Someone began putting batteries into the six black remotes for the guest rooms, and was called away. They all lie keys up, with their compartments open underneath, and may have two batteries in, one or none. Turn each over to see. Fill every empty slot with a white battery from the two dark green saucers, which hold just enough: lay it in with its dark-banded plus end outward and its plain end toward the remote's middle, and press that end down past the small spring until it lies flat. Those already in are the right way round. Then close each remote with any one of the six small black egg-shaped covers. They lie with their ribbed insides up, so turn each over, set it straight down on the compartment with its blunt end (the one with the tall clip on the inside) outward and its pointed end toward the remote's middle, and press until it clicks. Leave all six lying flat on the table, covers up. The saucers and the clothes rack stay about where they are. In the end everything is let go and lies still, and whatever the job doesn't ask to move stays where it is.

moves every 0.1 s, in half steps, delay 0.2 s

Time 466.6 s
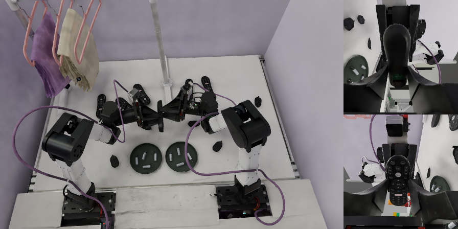C559 R485700372402498517499600502042 L486700365596500527500400498041

L501494503
L501494503
L501494503
R515500503 L486494503
R533502505 L472496503500498500490
R552518515501508491500 L448514507482484505490
R570534529504514483500 L428534508466472512490
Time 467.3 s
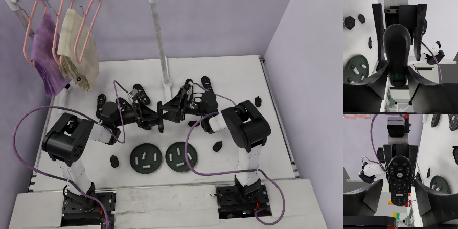C559 R485700371401498517499600502065 L486701364596501527501400499041

R582576546503528462500 L410570506437456524490
R584610557501536443500 L402598508417444532490
R596638555498540422500 L392618494406438539490
R607654555494540410500 L384632477400436545490
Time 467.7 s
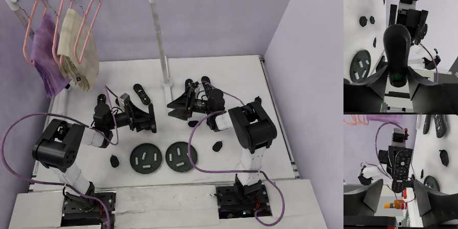C559 R494703377403505525507600506065 L476705365591511539505401516041

R627650551494532396500 L376634455401436550490
R640636553495524387500 L370630439401436553490
R655614544491508378500 L358624425400434559490
R666600531486494371500 L347622413396434564490
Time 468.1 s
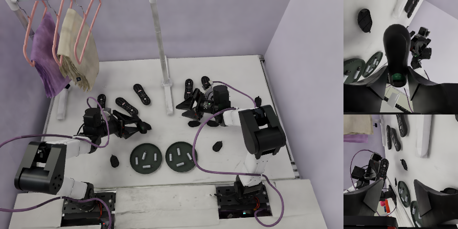C559 R508720386419540543545590501065 L460717364570546554511417555041

R667576525476480372500 L334604411394434575490
R667570515465470375500 L323578416397434581490
R651560510453464386500 L320548424401442583490
R639544507449462398500 L319534423399444582490
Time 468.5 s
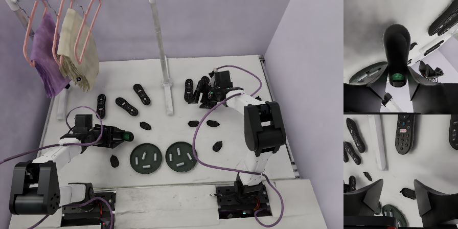C559 R526726399452575546585553503065 L438730357534583544506451587041

R602520556465470422500 L342536457412452567490
R568504604483476441500 L365534491429460551490
R541500603495484463500 L405540510453472532490
R525506578500492478500 L436542518473480520490
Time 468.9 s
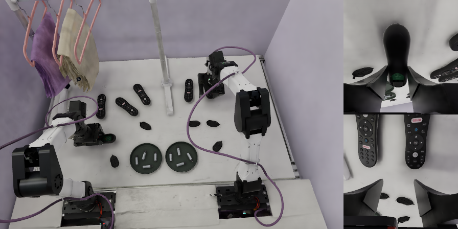C559 R539728413483593533598513514065 L415734355494599512494488599041

R521516526494496487500 L457536515485484512490
R517514514494500491500 L467530521493486507490
R515516503494500494500 L469518525497488505490
R516520498493502493500 L472512525499488504490
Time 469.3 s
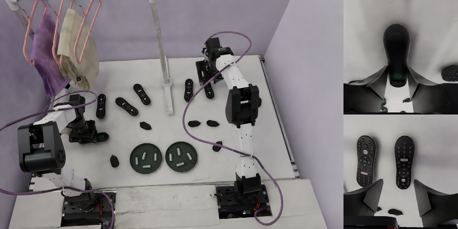C559 R541726429489592538598504519065 L406740358485599498488500599041

R515524491492502495500 L477510516498490503490
R515524491492502495500 L482508510497490505490
R515524491492502495500 L485508505495492504490
R515524491492502495500 L486508500495492504490
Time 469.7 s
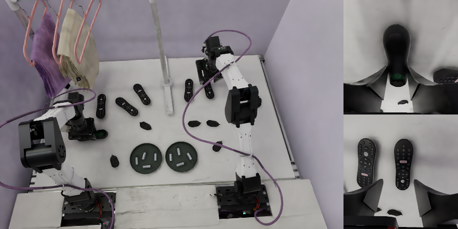C559 R541725430490592539598503520065 L404740362484599499486498599041

R514524493492502495500 L487508498493492503490
R512518493493502496500 L486510496493492503490
R509508497 L486510496493492503490
R506496502 L487508494493492503490
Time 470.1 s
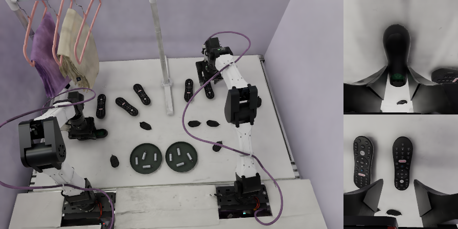C559 R542728429491593536598502519065 L404740363484599500486498599041

R504490505 L491506492493494503490
R504490505 L495506490494496501490
R502492504 L497506491
R502496501 L497506491
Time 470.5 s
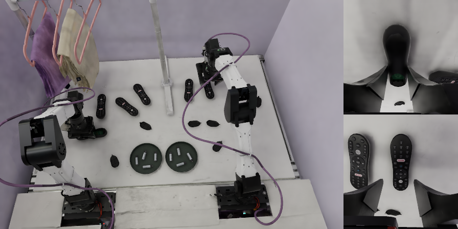C559 R542729428493594534598501519065 L403741364483599499483498599041

R499496502 L495506492
R497496501 L497506493
R497496501 L497506493
R497496501 L497506493
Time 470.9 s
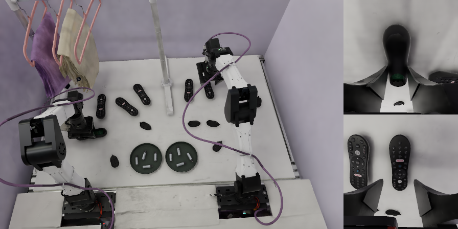C559 R543728429493593535598501519065 L403741364483599498482499598041

R497496501 L497506493
R497496501 L497506493
R497496501 L497506493
R497496501 L497506493
R497496501 L497506493
R497496501 L497506493
L497506493
L497506493
L497506493
L497506493
L497506493
R498508511506500502500 L497506493496500502526
R499520521511500502500 L497506493496500502526
R502540516508500503500 L499484494497502501522
R504556505 L505458496
R504552493500500500500 L508438495
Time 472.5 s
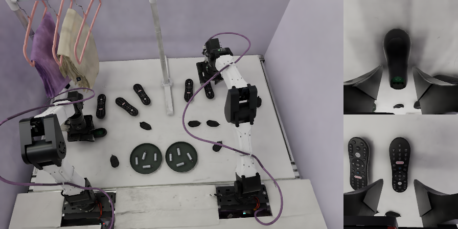C559 R543730430492593536598501519065 L402742363482598497481500598065

R505540492499500502500 L508420503
R504516501 L507428507507504497500
R503506502 L509444504507504497500
R503502502 L512464500507504497500
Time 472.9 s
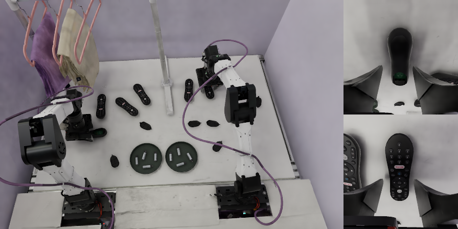C559 R543738428493594534598501519065 L401737363481598494481502598066

R504504498 L512472500505504496500
R504502498 L511472505507504497500
R504502498 L510472507508502495500
R504500498 L509474508508502495500
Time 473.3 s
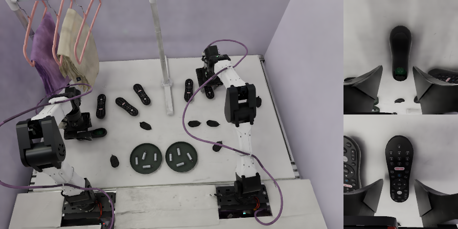C559 R543739428493594535598501519065 L401735362481598493481503598066

R503496502 L508480510508502495500
R502494504 L507490507505502496500
R501496503 L508500503
L504502501
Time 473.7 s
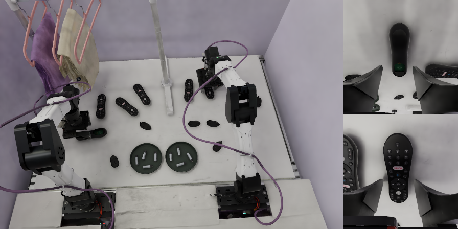C559 R544739428493593535598501518065 L401731363481598497481500598066

L504502501
hold
hold
hold
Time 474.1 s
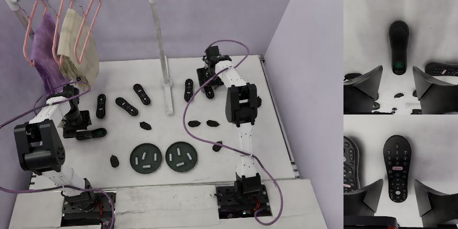C559 R544739429492593536598501518065 L402731363482598497481499598066

hold
R499502497498500499460 L513496502509504494514
R499502497498500499460 L528488501519506489514
R499502497498500499472 L544478502532512480510
R499502497498500499487 L557472504541514474500
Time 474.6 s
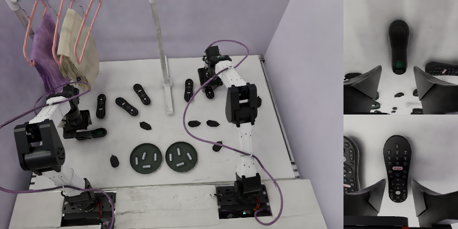C559 R544739429492593536598501518047 L403731363484599498482499598075

R499502497498500499487 L573462524553522466500
R499502497498500499487 L585458541563526458500
R499486497 L596450550571532453500
R499470497 L601442554577538452500
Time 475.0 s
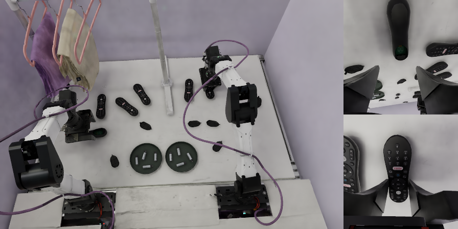C559 R544739429492593536598501519040 L410725362496598517486482597080

R493444488502504504490 L602428556581542452500
R485418486508506510490 L602416556584544455500
R460406510525514528490 L595416548582546458500
R438404533541520543490 L590418537579548463500
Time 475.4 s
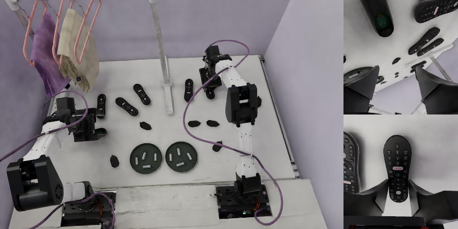C559 R544737427492594534598501518040 L423718366520586546493454589080

R411404542550524563490 L584420528577548466500
R394402546554526578490 L580416523576548471500
R379388521552522596490 L576418516576548475500
R366366501552518608490 L573420509575546477500
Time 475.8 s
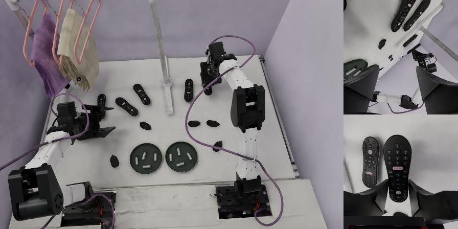C559 R539725426481586547598516511040 L435710370544563564498430571080

R359348468546508616490 L570428502572546480500
R356334447541500620490 L569436497568548480500
R359336420534488620490 L568444494564548482500
R368342402529480617490 L567448489561548483500
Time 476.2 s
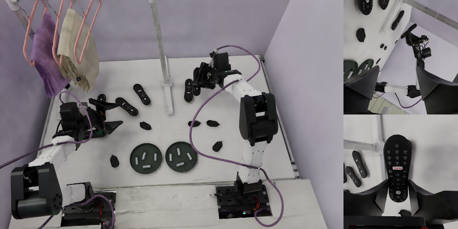C559 R525715419455564562584555505040 L444702371562538568503412547080

R377356384521470611490 L570452481563552484500
R387366372515464605490 L570454474564554486500
R391398348505454596490 L573466476556554487500
R393426323494448587490 L575474480551554488500
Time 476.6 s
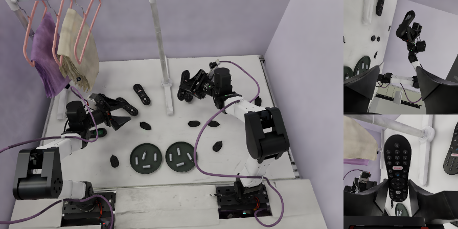C559 R508701402428530563547588512040 L454697371578518559503403525080

R402464327484448568490 L582486491543550489500
R413490344480450554490 L588496500534546491500
R443504394483464534490 L581500500526534493500
R468518432485478519490 L570504498519526493500
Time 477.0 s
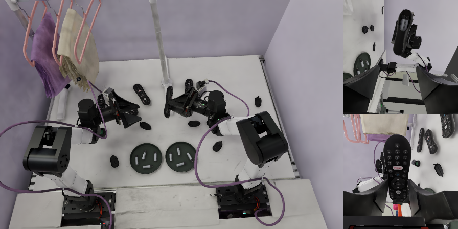C559 R494698379412507546513599510040 L464698370590507543502401510080

R487504465495490511490 L554500497513516494500
R494494484501496510490 L547498502510510495500
R495494492503498507490 L548494503509504497500
R495498492501498506490 L553494506508500495500
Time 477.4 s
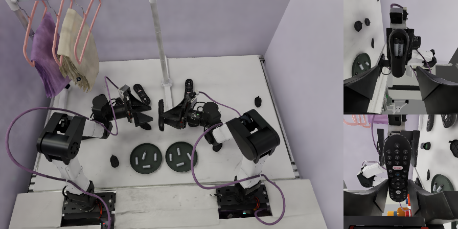C559 R487701365405501532501600500040 L477701370596503527502400503080

R494500494 L547494509507498497500
R494500494 L540498512505496496500
R496502495 L522498514505496496500
R497504498 L510500514504496498500
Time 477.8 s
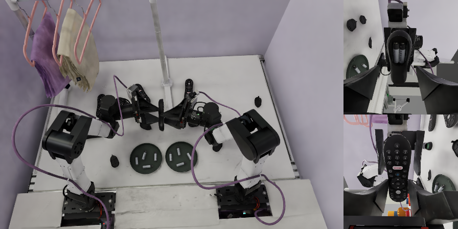C559 R487700365405500532500600501040 L485700369597502524501400502080

L505498510504496498500
L502496508505498496500
L503496507
L503496507
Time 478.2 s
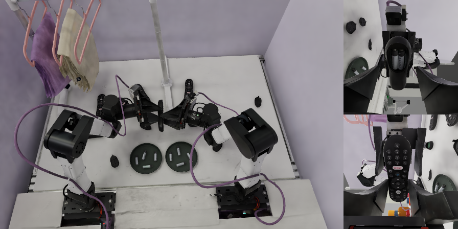C559 R486700365405498531499600501040 L486700370597502525501400502080

L502496504
L502496504
L502496501
hold
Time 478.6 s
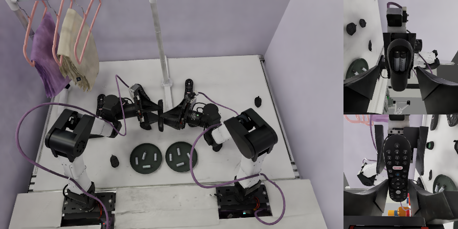C559 R486700364405498531498600501040 L487700370597501525501400501080

hold
hold
hold
hold
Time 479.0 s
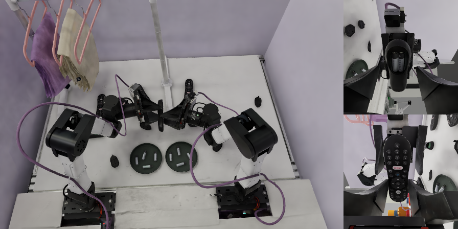C559 R486700364405498531498600501040 L487700370597499526500400499080

hold
L500502500499500502460
L500502500499500502460
L500502500499500502460
L500502500499500502484
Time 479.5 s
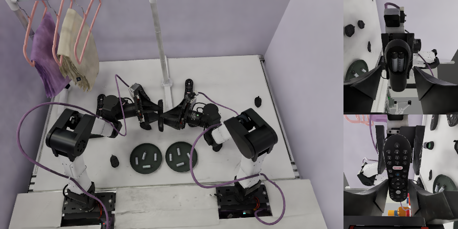C559 R486700364405498531498600501040 L487700370597499525500400499069

L500502500499500502485
L500502500499500502486
L500502500499500502486
hold
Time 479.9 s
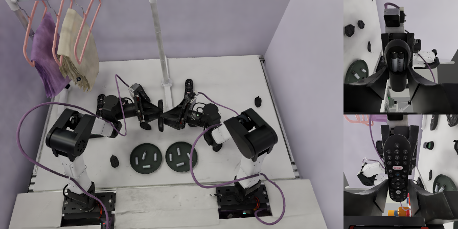C559 R486700364405498531498600501040 L487700370597499526500400499041

hold
hold
hold
hold
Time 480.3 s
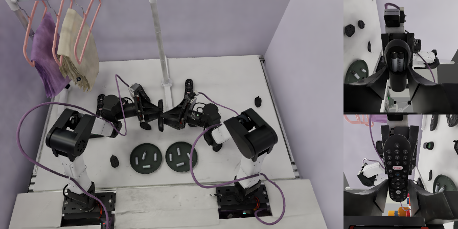C559 R486700365405498532498600501040 L487700371597500526500400499041

hold
hold
hold
hold
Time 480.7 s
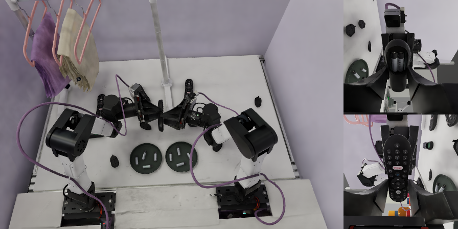C559 R486700365405499532499600500040 L487700371597500526500400500041

hold
R500496500502498501527
R500496500502498501527
R500496500502500501523 L499496497
